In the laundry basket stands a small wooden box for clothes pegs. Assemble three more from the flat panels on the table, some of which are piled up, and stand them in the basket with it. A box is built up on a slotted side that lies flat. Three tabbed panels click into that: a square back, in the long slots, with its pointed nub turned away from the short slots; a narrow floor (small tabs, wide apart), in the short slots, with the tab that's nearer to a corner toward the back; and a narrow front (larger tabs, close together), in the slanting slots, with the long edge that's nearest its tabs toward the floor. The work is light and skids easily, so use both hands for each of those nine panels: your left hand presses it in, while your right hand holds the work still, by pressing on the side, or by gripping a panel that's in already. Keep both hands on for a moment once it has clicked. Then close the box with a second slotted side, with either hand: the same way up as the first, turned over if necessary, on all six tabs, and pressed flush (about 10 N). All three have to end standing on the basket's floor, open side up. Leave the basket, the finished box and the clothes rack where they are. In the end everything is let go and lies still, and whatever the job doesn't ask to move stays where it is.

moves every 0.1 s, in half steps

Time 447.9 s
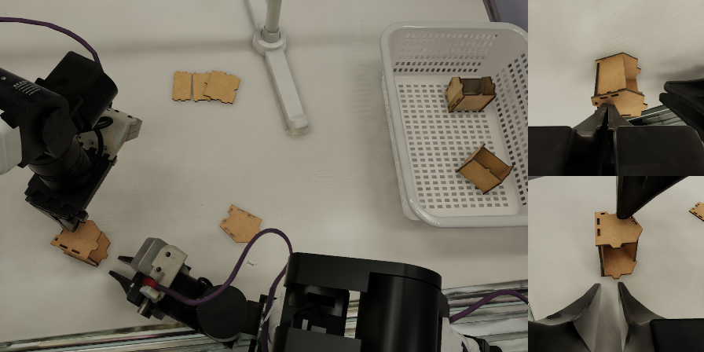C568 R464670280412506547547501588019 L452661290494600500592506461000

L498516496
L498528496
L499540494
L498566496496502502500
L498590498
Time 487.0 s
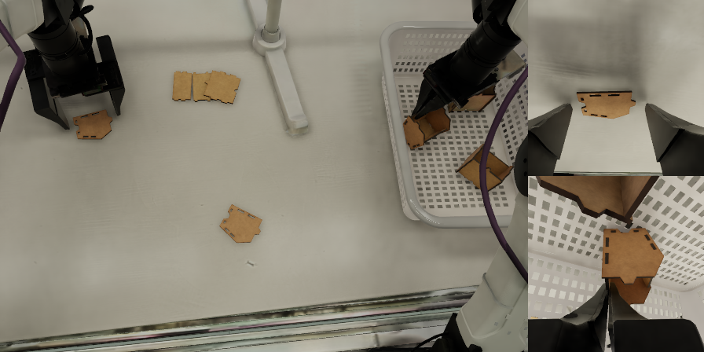C568 R581668345498600493553495415002 L448676341496600498594504534078

L501522490
L501522490
L501520492
L500514496
L500508498
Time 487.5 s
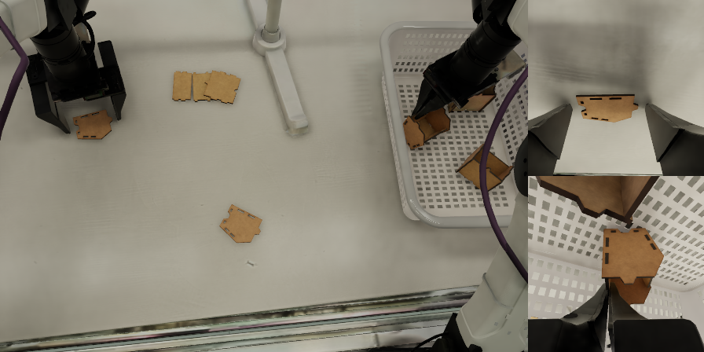C568 R581668345498600493553495415002 L448678340495600497594505533078

L500508498
L500508498
L500508498
L500506498
L500508498
L500508498
L500506498
L500506498
L500508498
R500502498498500502521 L500508498498500500494
R500502498498500502521 L500508498498500500494
R499494494496500502518 L500508498498500500491
R497476488496500502500 L500508498498500500495
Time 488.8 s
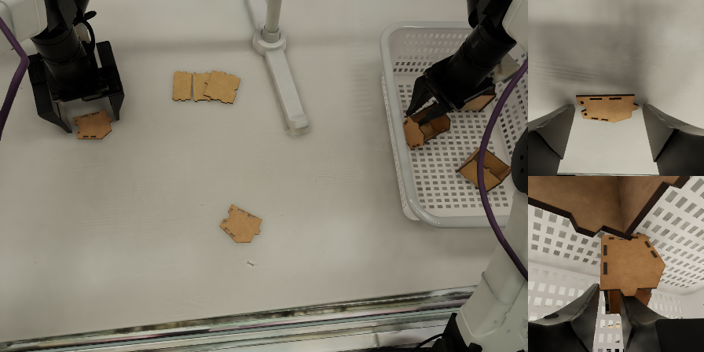C568 R581670345498600490553493415022 L448678340495600497594505533072

R493446491 L500508498498500500493
R493424493502500504500 L500508498
R485396504511504511500 L500508498498500500494
R483378512520506518500 L500508498
R483392508520506516500 L500508498
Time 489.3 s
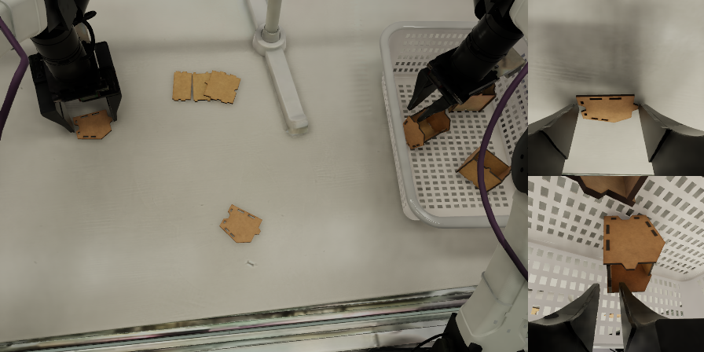C568 R579664345493599490553495415022 L448678340495600497594505533064

R479378510530508523500 L500508498496500500495
R478364516539512529500 L500508498496500500495
R468362515548514536500 L500508498496500500487
R459368509552516538500 L500508498498500500489
R440392497552514542540 L500508498498500500490
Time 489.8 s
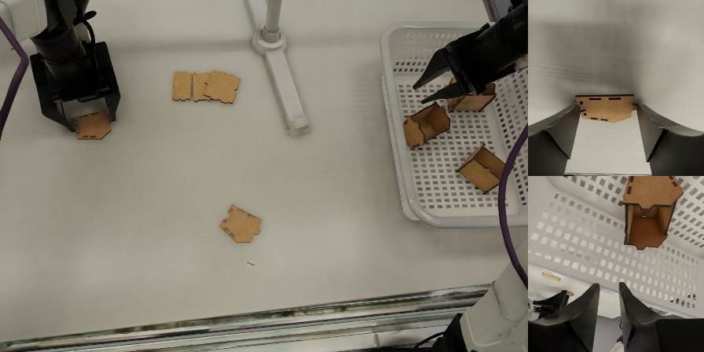C568 R575650344476597507546517413027 L448678340495600497594505533060

R424410495553512544540 L500508498496500500490
R415426490553508548540 L501504494
R409430490553506548514 L499500490494500501490
R425432504548502540510 L499500490494500501490
R419430503548498540500 L499484488492500501490
